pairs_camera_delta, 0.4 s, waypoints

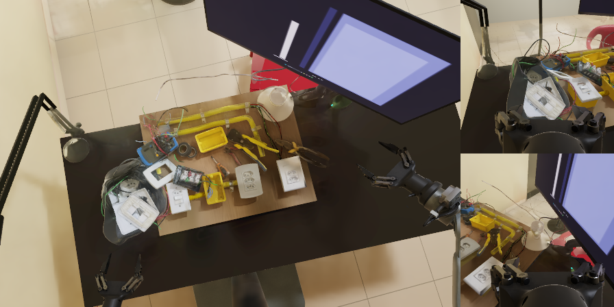R 403 2 856, -55 -54 63, 69 -73 -2, 89. L -323 314 902, 2 -75 66, 100 3 0, 89. Camera 1111, 0 -13 -99

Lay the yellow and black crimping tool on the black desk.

R: position x=-112 y=-75 z=+8 rotation rx=-5.9 ry=+2.7 rz=-7.6
